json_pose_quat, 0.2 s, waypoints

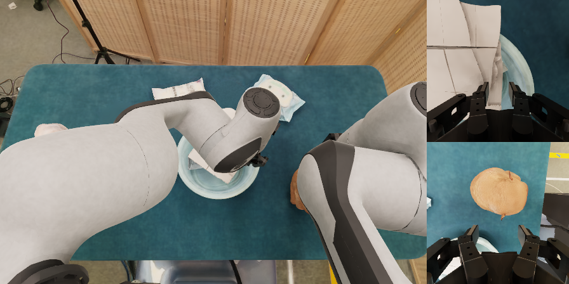R 388 -261 274, 0 -1 -100, -100 -7 0, 59. L 471 -90 114, 0 0 -100, -52 -85 0, 32. Camera 229 -11 849, 36 1 -93, 6 -100 1
{"right": {"position": [0.388, -0.261, 0.274], "rotation": [0.003, 0.731, -0.683, 0.002], "gripper": 0.059}, "left": {"position": [0.471, -0.090, 0.114], "rotation": [0.002, 0.963, -0.269, -0.001], "gripper": 0.032}}

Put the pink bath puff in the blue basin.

{"right": {"position": [0.388, -0.261, 0.275], "rotation": [0.005, 0.731, -0.683, 0.004]}, "left": {"position": [0.470, -0.089, 0.115]}}
